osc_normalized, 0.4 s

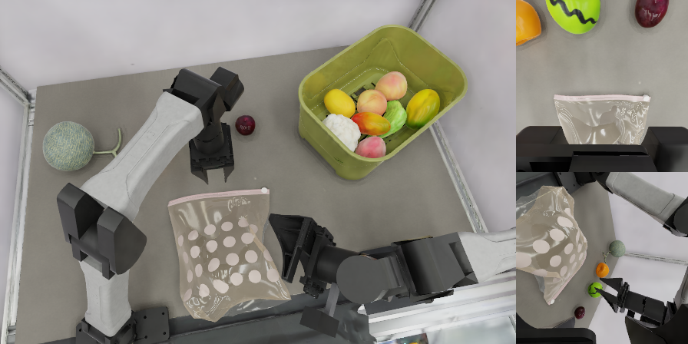R 114 -64 243, 45 75 -48, 24 42 88, 72. L 263 47 148, -2 1 -100, -6 -100 -1, 36. Camera -10 10 826, 37 -8 -92, -19 -98 1

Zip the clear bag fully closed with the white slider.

done
